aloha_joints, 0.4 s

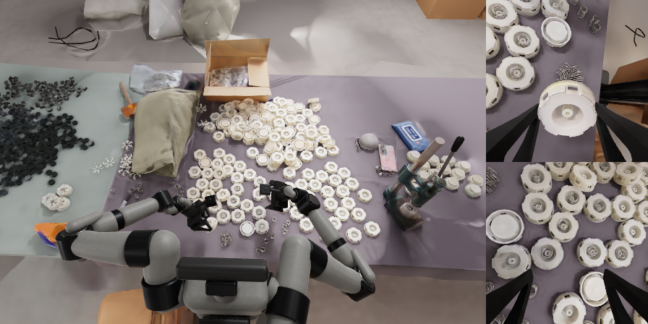R joints 5 56 -8 -133 -8 22 -66, 417 -129 110, 16 57 -80, 98 -2 18, 79. L joints -44 71 -68 -123 35 30 -43, 297 112 115, -14 -59 -79, -93 -19 31, 59. Camera -130 -44 1203, 56 2 -83, 4 -100 0
[-0.766, 1.246, -1.187, -2.152, 0.613, 0.522, -0.744, 0.66, 0.083, 0.979, -0.134, -2.325, -0.146, 0.392, -1.155, 0.88]

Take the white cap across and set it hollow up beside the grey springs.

[-0.864, 1.123, -1.389, -2.228, 0.226, 0.863, -0.642, 0.58, -0.371, 0.745, -0.576, -2.023, -0.571, 0.893, -1.377, 0.88]
